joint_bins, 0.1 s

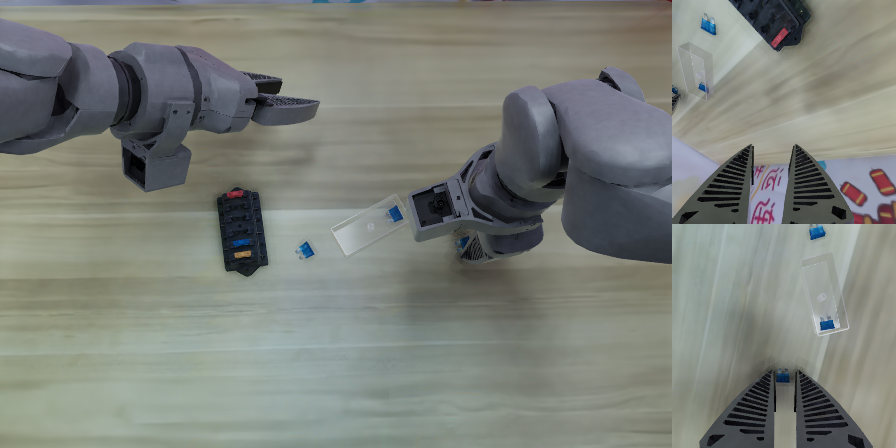R joints 24 -68 -134 -114 17 -36 56, 188 -324 23, 0 0 -100, 100 6 0, 26. L joints 8 19 86 -65 91 -46 7, 375 -145 95, 24 -62 -74, 74 62 -28, 50. Base. Camera 35 -121 786, 25 -7 -96, -19 -98 2

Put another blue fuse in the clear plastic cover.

127 128 128 129 128 128 127 55 128 128 128 128 128 128 128 110 128 128 128
